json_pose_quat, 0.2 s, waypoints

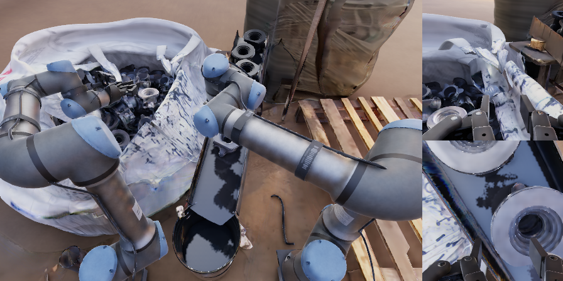R 486 -45 505, 18 -6 -98, -70 -70 -9, 53. L 707 333 551, 84 -47 -28, -48 -87 3, 36. Camera -123 -14 1148, 63 0 -78, -2 -100 -2
{"right": {"position": [0.486, -0.045, 0.505], "rotation": [0.009, -0.918, 0.384, -0.094], "gripper": 0.053}, "left": {"position": [0.707, 0.333, 0.551], "rotation": [0.163, 0.776, -0.190, 0.579], "gripper": 0.036}}

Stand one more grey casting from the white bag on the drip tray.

{"right": {"position": [0.485, -0.046, 0.505], "rotation": [0.011, -0.918, 0.385, -0.096], "gripper": 0.054}, "left": {"position": [0.658, 0.371, 0.506], "rotation": [0.126, 0.825, -0.044, 0.550]}}
